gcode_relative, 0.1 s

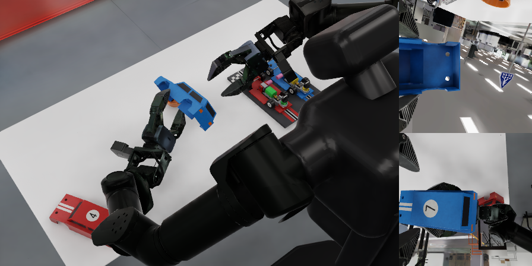R 442 11 219, 18 86 -48, 13 46 88, 84. L 500 86 191, 54 -81 21, 18 35 92, 80. Camera -280 566 1170, 51 -36 -78, -59 -81 -1

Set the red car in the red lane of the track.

T1 G91 G1 X0.2 Y2.4 Z1.9 A1.6 B0.7 C0.3 S84.0
T2 G91 G1 X0.0 Y0.0 Z0.0 A0.0 B0.0 C0.0 S68.1
